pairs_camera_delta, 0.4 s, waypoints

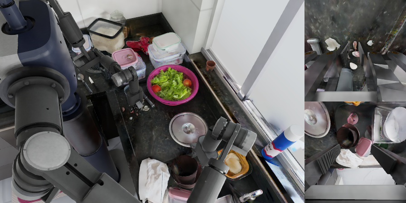R 185 263 855, 0 58 82, 32 78 -55, 73. L -90 59 1225, 0 58 82, -82 47 -33, 22. Camera 1068, 0 -58 -82

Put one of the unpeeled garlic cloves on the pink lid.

R: position x=-2 y=-1 z=+1 rotation rx=-0.2 ry=-0.1 rz=+0.1 grip=+2 | L: position x=-1 y=+9 z=+9 rotation rx=+0.2 ry=-0.1 rz=+0.0 grip=-22
